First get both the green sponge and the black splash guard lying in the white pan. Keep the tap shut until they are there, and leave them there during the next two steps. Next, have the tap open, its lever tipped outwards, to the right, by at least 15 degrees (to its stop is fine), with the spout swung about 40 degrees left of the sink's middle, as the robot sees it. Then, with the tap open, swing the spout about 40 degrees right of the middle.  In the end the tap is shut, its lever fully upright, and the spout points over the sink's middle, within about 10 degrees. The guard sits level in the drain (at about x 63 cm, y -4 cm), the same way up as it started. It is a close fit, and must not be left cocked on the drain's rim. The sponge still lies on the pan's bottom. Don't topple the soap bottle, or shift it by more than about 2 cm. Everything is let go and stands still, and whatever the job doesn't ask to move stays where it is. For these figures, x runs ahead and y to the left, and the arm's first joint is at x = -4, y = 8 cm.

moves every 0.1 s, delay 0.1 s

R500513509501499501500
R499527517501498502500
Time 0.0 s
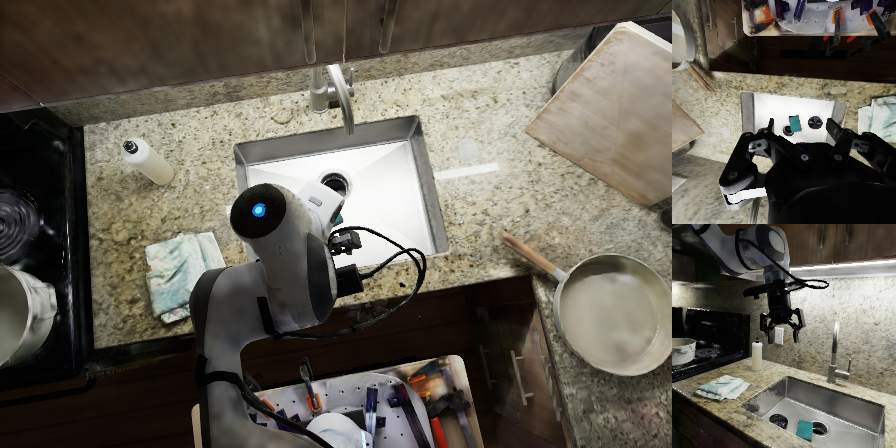C578 R499708277522598497405520476088e499609166

R498548532503496504500
R499565542503495506500
R500576548503494507500
R501580550503494507500
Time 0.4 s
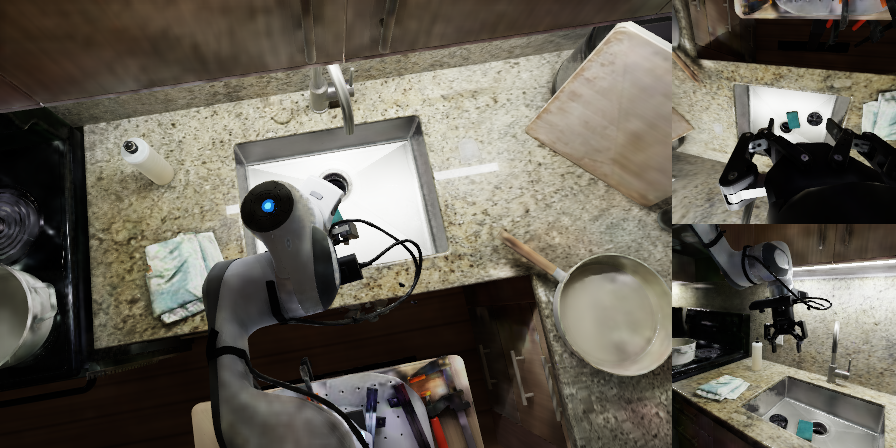C578 R498719285518598500405518474088e499609174

R500581550503494507500
R499580550504494508500
R499579551504493508500
R500579552504493508500
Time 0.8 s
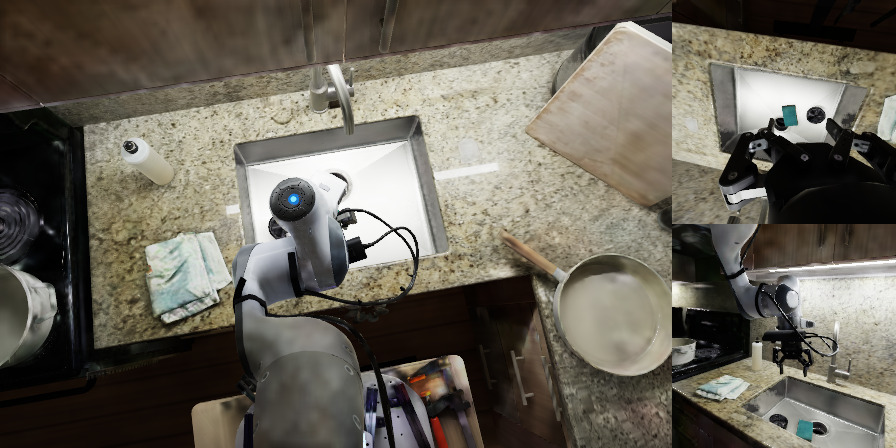C578 R497743297512599505406512469088e498611197

R500581551504494507500
R500582550505494507500
R499584549505494507500
R498586547505493508500
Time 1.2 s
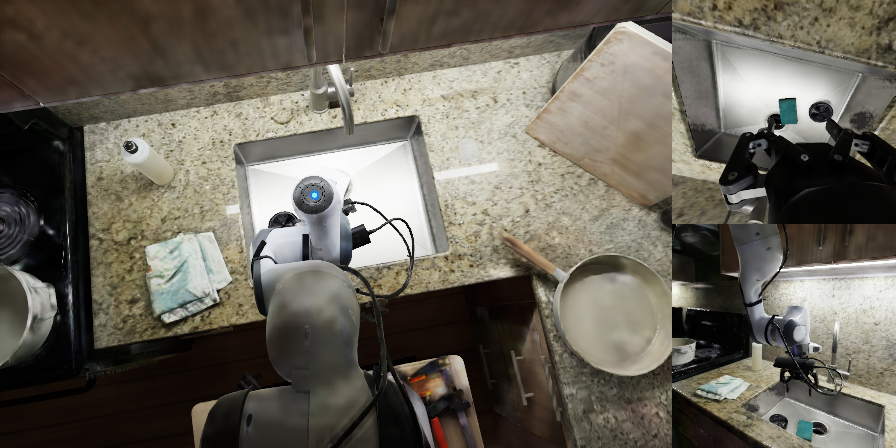C578 R497766308504600508407507463088e497621221

R498587546505494508500
R498587545506494508500
R498575540505495507500
R497562535505496506500
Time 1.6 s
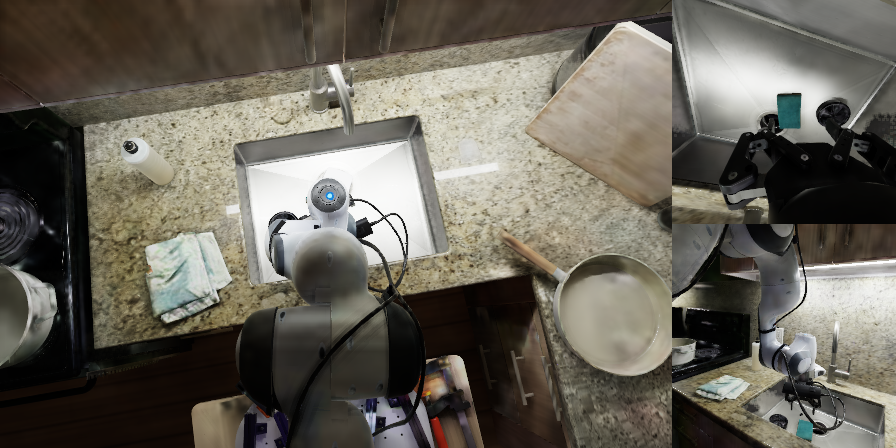C578 R497794318497599512410502457088e502639241

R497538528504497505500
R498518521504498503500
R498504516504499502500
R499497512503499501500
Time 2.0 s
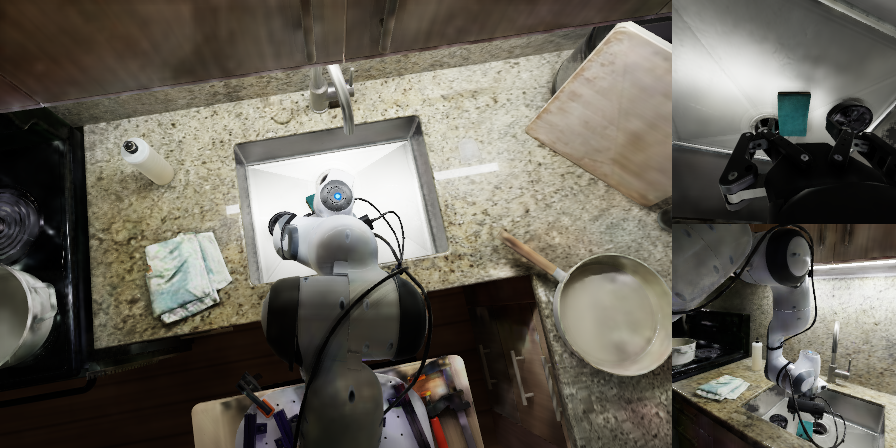C578 R497804323494599513410500455088e506650249

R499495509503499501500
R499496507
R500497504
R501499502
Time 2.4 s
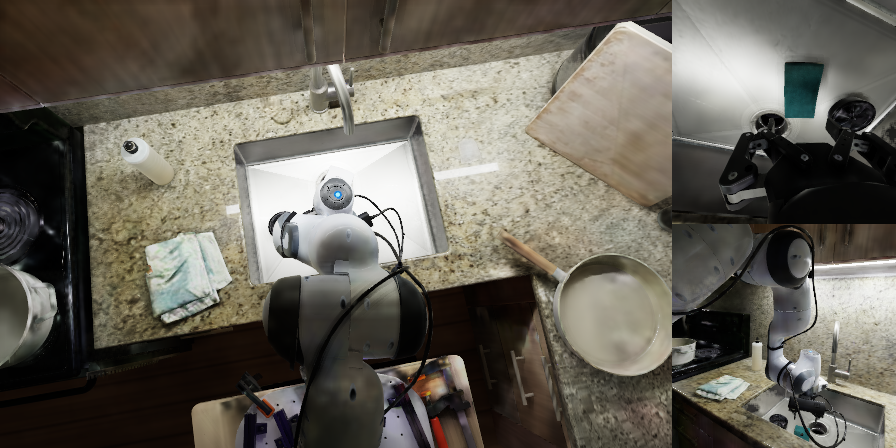C578 R496804325493599515411500455088e506651249

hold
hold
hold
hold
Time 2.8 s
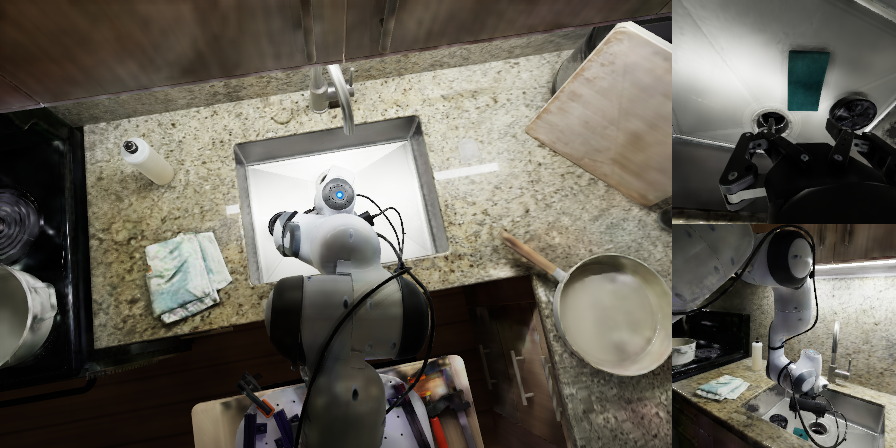C578 R497803326492599515411500455088e507651249

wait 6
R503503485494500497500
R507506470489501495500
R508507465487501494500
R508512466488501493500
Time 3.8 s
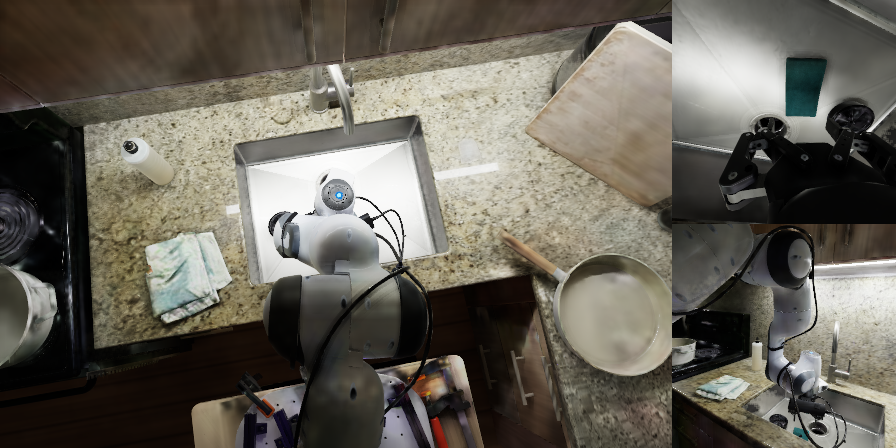C578 R497806322494599511411499454088e506651249

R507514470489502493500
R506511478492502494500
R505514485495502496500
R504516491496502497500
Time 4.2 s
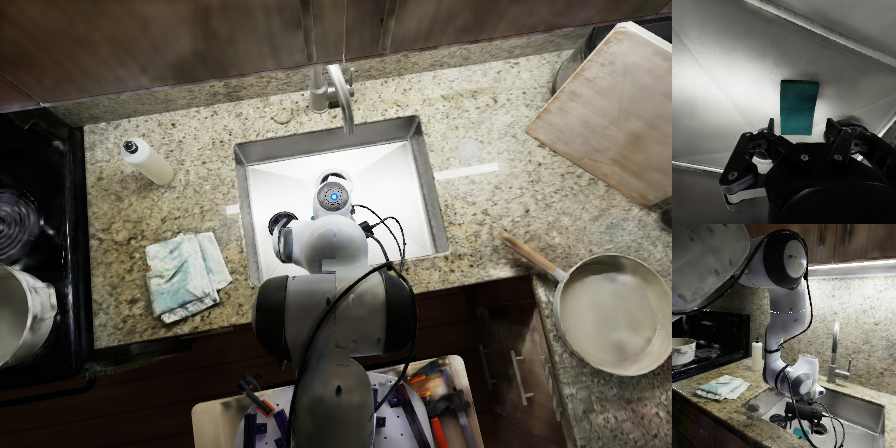C578 R498810314498600502411499454088e502652250

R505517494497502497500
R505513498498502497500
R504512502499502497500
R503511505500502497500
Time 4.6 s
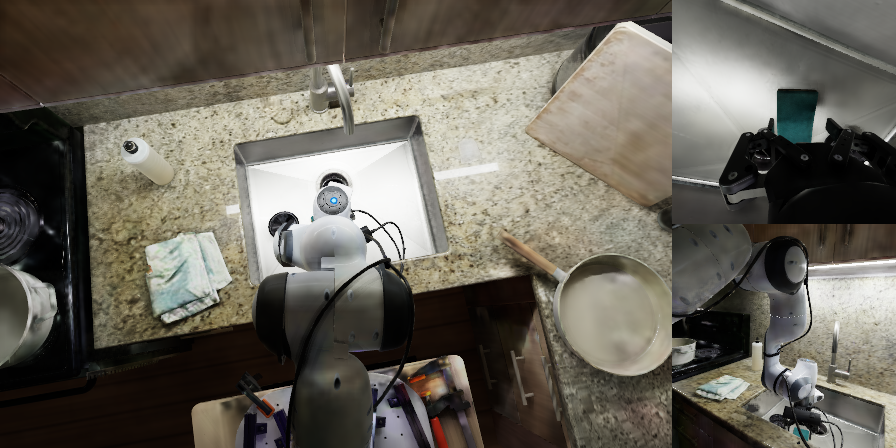C578 R499815311498600499411498454088e502654251

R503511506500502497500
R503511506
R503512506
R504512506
